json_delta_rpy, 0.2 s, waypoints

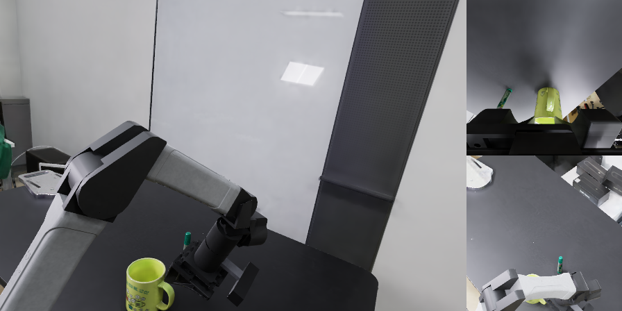R 342 -41 114, 1 41 -91, -99 -10 -6, 42. Camera -99 -365 559, 86 43 -28, 48 -87 14

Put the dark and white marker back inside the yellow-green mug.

{"arm": {"position": {"x": 10.1, "y": 9.3, "z": 15.0}, "rotation": {"roll": -15.4, "pitch": 0.0, "yaw": 7.7}, "grip": 0.57}}
